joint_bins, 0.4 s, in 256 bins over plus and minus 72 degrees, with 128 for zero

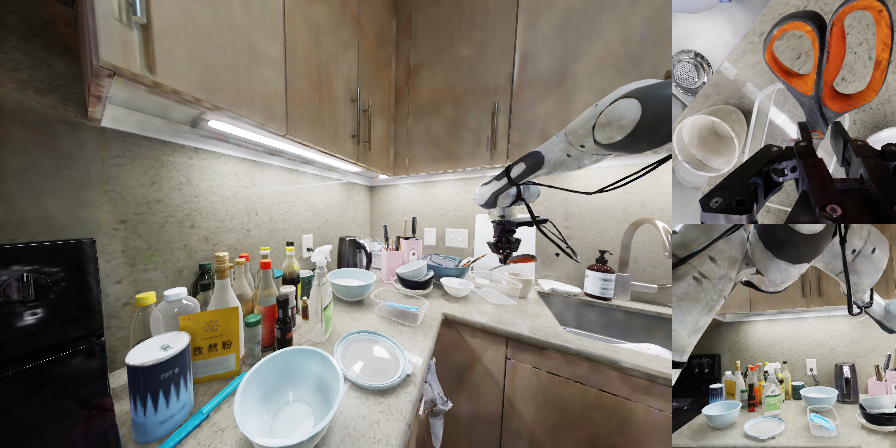R joints -42 33 2 -81 -8 113 -15, 527 -477 184, -8 -8 -99, 35 93 -10, 23. Camera 176 480 391, 89 -46 -7, -46 -89 0

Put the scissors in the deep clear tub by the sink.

127 137 128 143 128 121 129 0
